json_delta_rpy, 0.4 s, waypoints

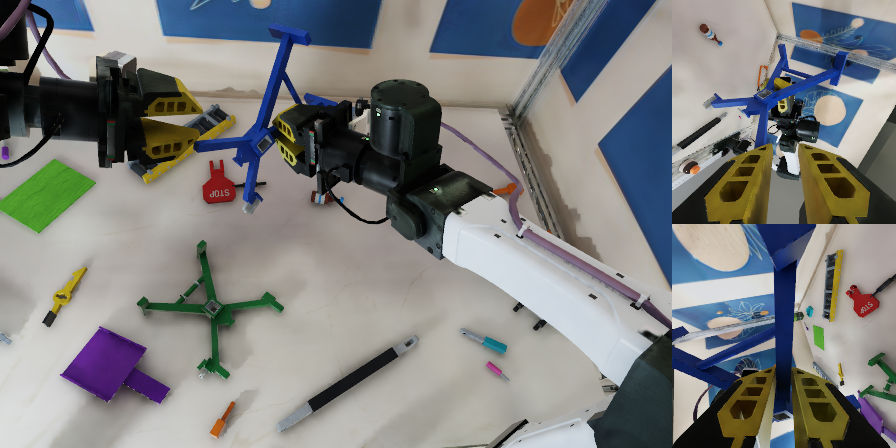R 410 -13 275, 62 74 -26, -29 -10 -95, 13. L 353 83 344, 21 -93 -29, 34 -21 92, 23. Camera -1 -2 699, 53 -14 -84, -8 -99 12

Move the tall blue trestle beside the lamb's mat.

{"right": {"position": {"x": 0.6, "y": 1.8, "z": 11.7}, "rotation": {"roll": 1.4, "pitch": -1.6, "yaw": 0.0}, "grip": 0.00}, "left": {"position": {"x": 2.0, "y": -0.6, "z": -10.5}, "rotation": {"roll": 1.0, "pitch": 1.8, "yaw": 0.5}, "grip": 0.26}}
